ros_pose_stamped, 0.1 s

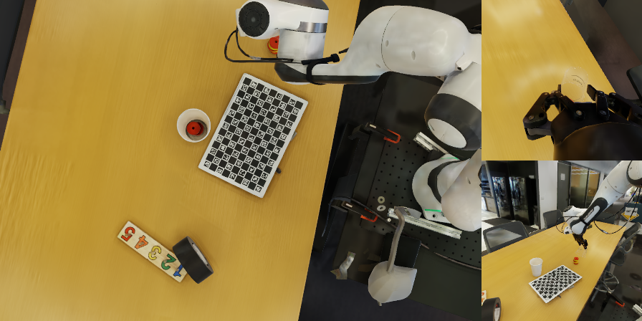R 532 -275 144, -16 -44 -88, -95 31 2, 62. Camera 488 219 1473, 3 -7 -100, -94 -35 0
pose: {position: {x: 0.5322, y: -0.2747, z: 0.1441}, orientation: {x: 0.570, y: -0.785, z: 0.133, w: 0.201}}
gripper: {position: 0.0623}

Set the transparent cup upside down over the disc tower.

pose: {position: {x: 0.5385, y: -0.2480, z: 0.1506}, orientation: {x: 0.534, y: -0.765, z: 0.214, w: 0.292}}
gripper: {position: 0.0622}
